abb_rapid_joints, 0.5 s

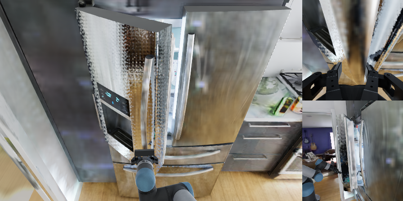R joints -167 -116 157 -183 -98 6, 331 178 218, 79 4 -61, 5 -100 0, 45. Camera -268 146 1106, 77 0 -64, 0 -100 0
MoveAbsJ [-167.2,-115.9,157.3,-183.3,-97.7,5.8], vmax, fine, tool0;
g_MoveTo 44.9;

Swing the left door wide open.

MoveAbsJ [-127.0,-98.9,146.4,-178.3,-135.9,39.6], vmax, fine, tool0;
g_MoveTo 45.0;
